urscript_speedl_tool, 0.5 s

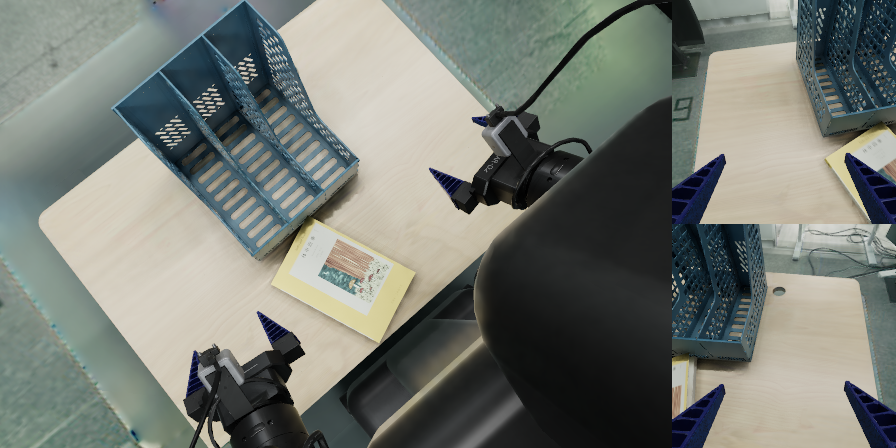R 182 765 254, -62 57 53, 65 0 76, 103. L -154 772 -30, -44 57 69, 85 1 53, 103. Camera 978, 0 99 17, 100 0 0

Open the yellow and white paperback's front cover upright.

speedl(in_tool([-0.051, -0.092, 0.079, 0.45, -0.19, 0.35]), a=5) # right
rq_move(177) # right
speedl(in_tool([0.024, -0.049, 0.029, 0.00, -0.02, -0.01]), a=5) # left
rq_move(126) # left
